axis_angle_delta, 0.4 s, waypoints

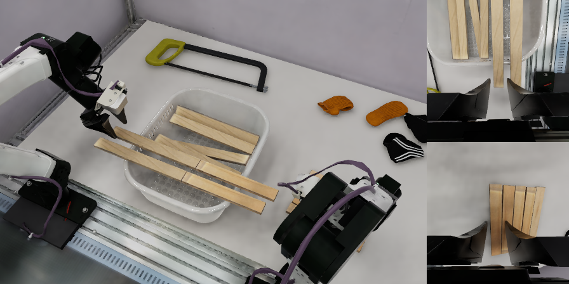R 228 -309 28, 27 55 -79, 96 -13 24, 39. L 176 210 167, 12 -67 -73, -99 0 -16, 41. Camera -300 -279 904, 56 28 -78, 44 -90 0

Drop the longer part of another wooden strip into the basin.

right position: -0.1 -0.1 1.6; rotation: -0.68 0.49 -0.54 0.7; gripper: 4.3
left gripper: 4.1
